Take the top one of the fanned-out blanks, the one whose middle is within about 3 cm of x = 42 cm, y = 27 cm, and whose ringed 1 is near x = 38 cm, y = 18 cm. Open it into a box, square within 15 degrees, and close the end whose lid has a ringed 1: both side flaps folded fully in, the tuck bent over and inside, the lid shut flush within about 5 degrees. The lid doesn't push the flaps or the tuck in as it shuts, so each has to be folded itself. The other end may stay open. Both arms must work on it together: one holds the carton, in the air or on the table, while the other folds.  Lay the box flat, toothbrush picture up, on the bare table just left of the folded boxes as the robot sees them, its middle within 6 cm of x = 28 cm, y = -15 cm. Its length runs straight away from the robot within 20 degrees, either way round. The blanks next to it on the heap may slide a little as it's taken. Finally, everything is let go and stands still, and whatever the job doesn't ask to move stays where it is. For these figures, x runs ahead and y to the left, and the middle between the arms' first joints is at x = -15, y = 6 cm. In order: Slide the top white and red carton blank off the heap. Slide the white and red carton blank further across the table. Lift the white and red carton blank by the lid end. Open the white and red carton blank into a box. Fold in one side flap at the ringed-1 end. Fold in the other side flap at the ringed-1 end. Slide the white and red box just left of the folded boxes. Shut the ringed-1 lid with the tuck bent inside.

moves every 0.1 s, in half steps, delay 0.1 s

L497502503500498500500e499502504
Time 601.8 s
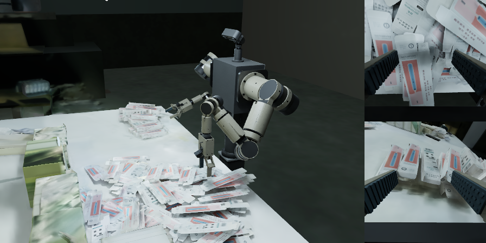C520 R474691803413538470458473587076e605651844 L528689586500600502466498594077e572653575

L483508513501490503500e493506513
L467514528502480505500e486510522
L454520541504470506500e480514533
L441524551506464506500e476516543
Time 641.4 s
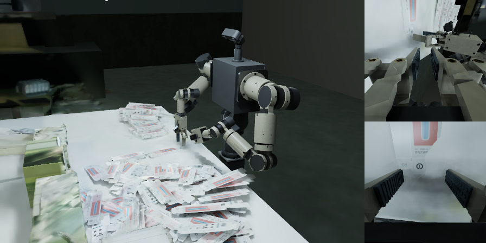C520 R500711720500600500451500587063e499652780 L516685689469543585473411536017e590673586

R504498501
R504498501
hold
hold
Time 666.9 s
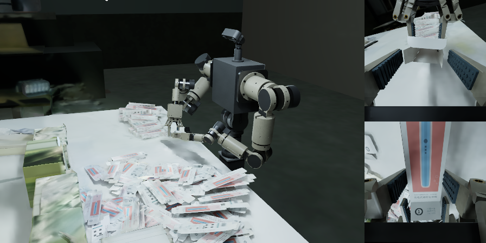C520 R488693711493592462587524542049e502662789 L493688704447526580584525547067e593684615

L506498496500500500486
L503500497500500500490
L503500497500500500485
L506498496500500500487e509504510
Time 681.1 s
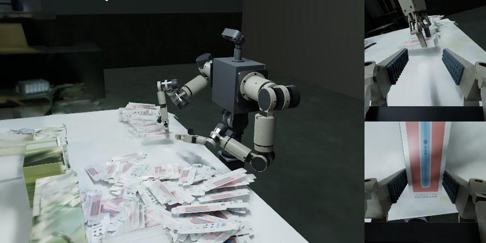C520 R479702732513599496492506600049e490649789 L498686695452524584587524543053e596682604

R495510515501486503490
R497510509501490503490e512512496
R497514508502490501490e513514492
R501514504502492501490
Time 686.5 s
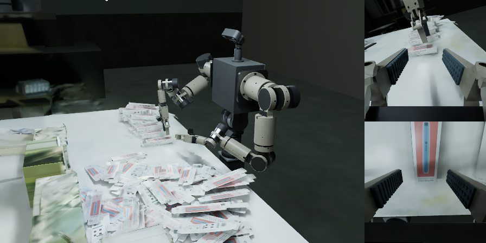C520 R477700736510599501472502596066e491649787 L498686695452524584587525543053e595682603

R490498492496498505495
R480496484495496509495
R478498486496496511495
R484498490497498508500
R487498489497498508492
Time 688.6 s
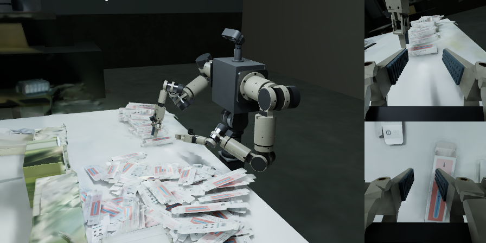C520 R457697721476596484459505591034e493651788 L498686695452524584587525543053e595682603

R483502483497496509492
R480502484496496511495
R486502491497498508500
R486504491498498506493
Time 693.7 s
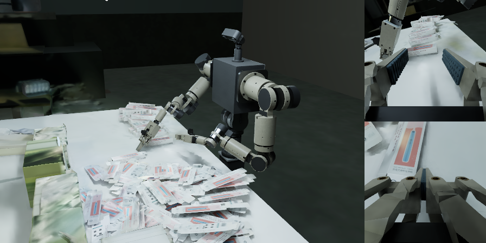C520 R436712699445574462444501583000e501660789 L498686695452524584587525543053e595682603

R509502486
R510500484
R511500481
R512500479
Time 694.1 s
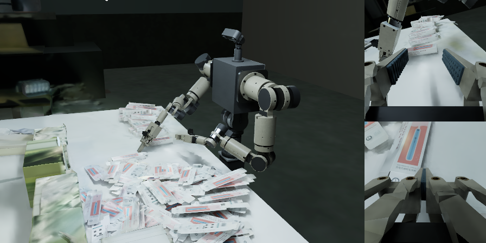C520 R437712696445574462444501583000e502660787 L498686695452524584587525543053e595682603

R512498479
R513500477e498484482
R513500477e498484482
R510498478
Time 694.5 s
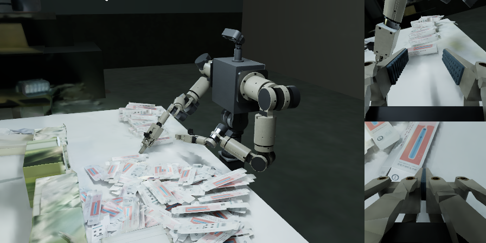C520 R440712691445574462444501583000e503657783 L498686695452524584587525543053e595682603

R512500479
R510500483
R509498486
R507498487
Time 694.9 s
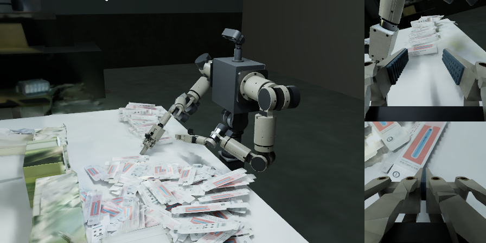C520 R442712687445574462444501583000e504656780 L498686695452524584587525543053e595682603

R501496496
R496494505e483492507
R495484507e480488510
R493474508
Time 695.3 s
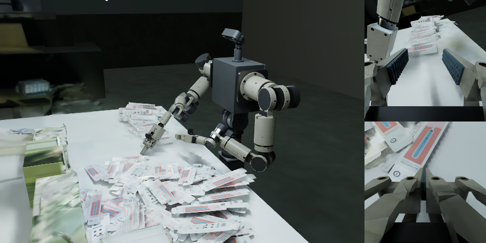C520 R443711687445574462444501583000e503655779 L498686695452524584587525543053e595682603

R494476506
R496476505
R497474503
R497474501
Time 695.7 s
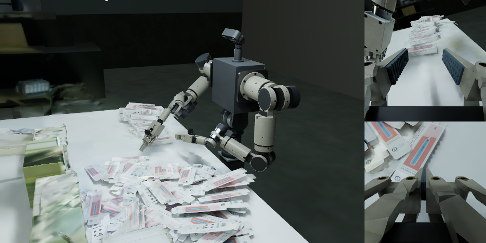C520 R442705688445574462444501583000e500653781 L498686695452524584587525543053e595682603

R497474503
R497472503
R499484502
R500496500
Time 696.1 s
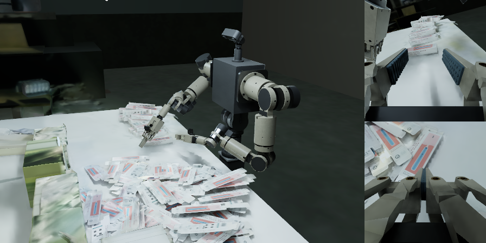C520 R441700689445574462444501583000e498652781 L498686695452524584587525543053e595682603

hold
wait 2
R505490504500500500520
R510480508500500500520
R505486504500500500516
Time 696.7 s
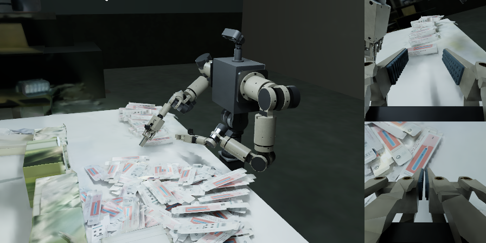C520 R442698690445574462444501583017e498652781 L498686695452524584587525543053e595682603

R507486505500500500523
R513480507500500500521
R506488502500500500513
R505488504500500500522
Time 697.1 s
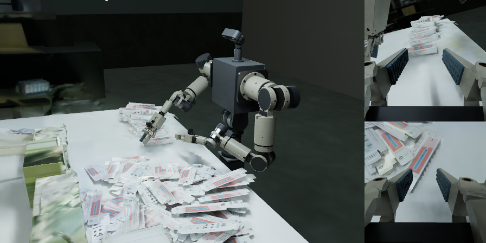C520 R444695691445574463444500583039e497651782 L498686695452524584587525543053e595682603

R512480508500500500521
R507486505500500500514
hold
hold
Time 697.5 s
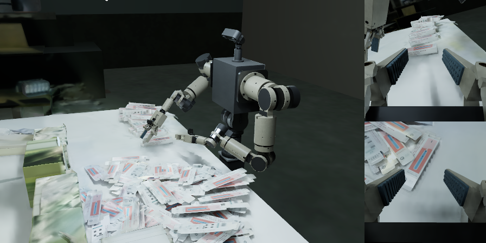C520 R445692692445575463444500583059e497651782 L498686695452524584587525543053e595682603

hold
hold
hold
hold
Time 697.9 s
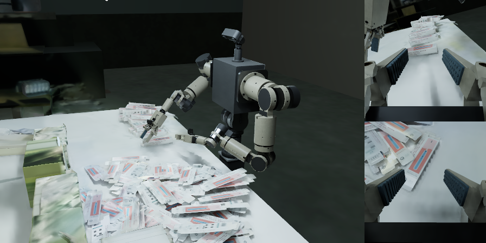C520 R445692692445575463444500583059e497651782 L498686695452524584587525543053e595682603

hold
hold
hold
hold
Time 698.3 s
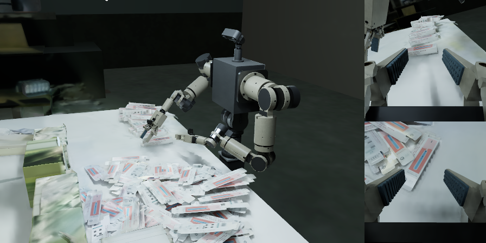C520 R445692692445575463444500583059e497651782 L498686695452524584587525543053e595682603

hold
hold
hold
hold
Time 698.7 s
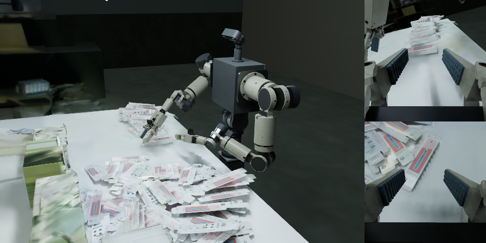C520 R445692692445575463444500583059e497651782 L498686695452524584587525543053e595682603

done
